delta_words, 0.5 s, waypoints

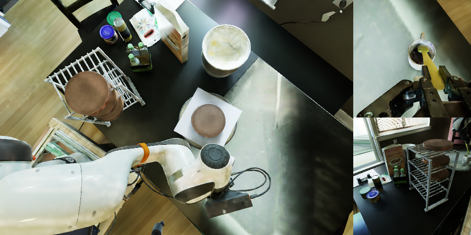R 128 707 -223, 16 84 -52, -96 0 -29, 20. Camera 968, -4 99 11, 100 4 0

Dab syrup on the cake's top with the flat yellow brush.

R right 2 down 58 near 6 tipaway 1 close 20
